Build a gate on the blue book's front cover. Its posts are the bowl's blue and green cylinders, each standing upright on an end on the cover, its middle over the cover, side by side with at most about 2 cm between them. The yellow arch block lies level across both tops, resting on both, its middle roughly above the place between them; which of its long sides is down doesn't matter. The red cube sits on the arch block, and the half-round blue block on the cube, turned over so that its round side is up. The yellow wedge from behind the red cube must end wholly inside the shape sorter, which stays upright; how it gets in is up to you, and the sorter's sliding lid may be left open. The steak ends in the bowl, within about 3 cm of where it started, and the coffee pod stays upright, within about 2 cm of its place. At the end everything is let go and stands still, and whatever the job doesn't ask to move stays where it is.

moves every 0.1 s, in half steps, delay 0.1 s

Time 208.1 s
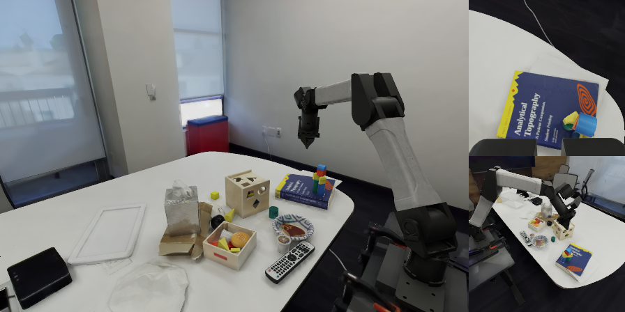C521 R566583489519574564596500471000

R414444469508456503500
R410454466508454501500
R418462467508458501500
R416474465506458501500
R416482465504458501500
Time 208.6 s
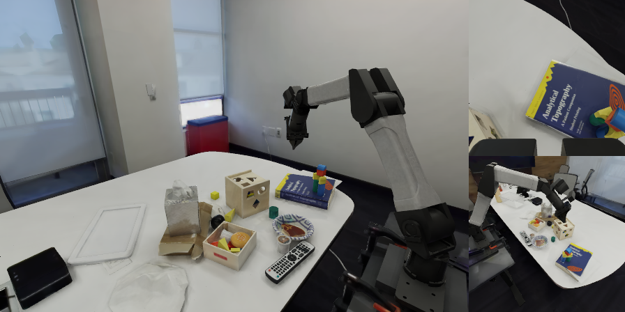C521 R551582484504574567600500493000

R420484466504458501500
R418490465506458503500
R416498465506458503500
R417502461504458503500
R413498462506456503500
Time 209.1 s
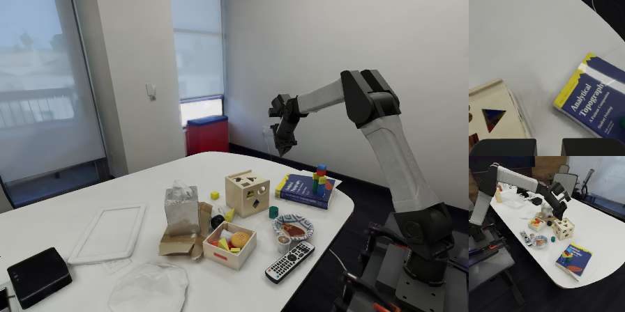C521 R537589478491575566599499514000

R411500462506454503500
R419502463506456503500
R417508463506456503500
R415514463504456501500
R421516464504458501500
